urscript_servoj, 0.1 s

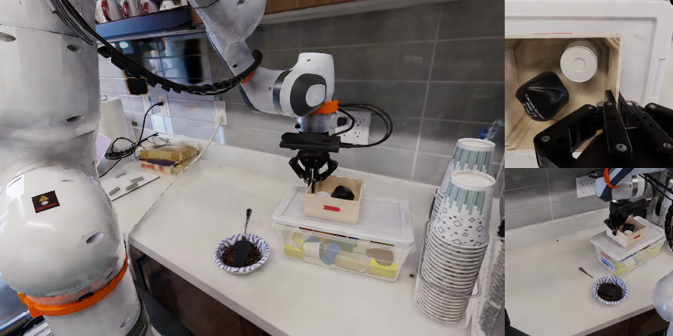R joints -12 12 7 -126 -1 138 -22, 551 -32 172, -1 0 -100, -31 95 0, 5. Camera -51 -382 540, 67 63 -40, 66 -75 -7
servoj([-0.2156, 0.2079, 0.1140, -2.2045, -0.0253, 2.4040, -0.3855])
rq_move(241)

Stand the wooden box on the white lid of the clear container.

servoj([-0.2126, 0.2061, 0.1127, -2.2183, -0.0314, 2.4256, -0.3666])
rq_move(254)
